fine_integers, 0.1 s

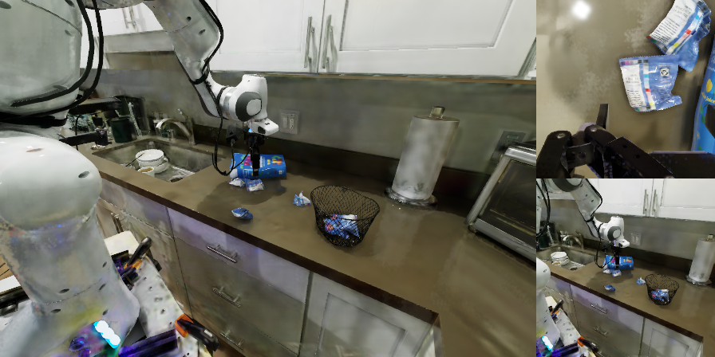R 577 184 86, 5 7 -100, 61 79 9, 87. Camera 49 -420 448, 63 63 -45, 71 -70 1
57653,18384,8623,10056,29443,1345,8745

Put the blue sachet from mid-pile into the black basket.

57551,18765,8522,10008,29398,1308,8776
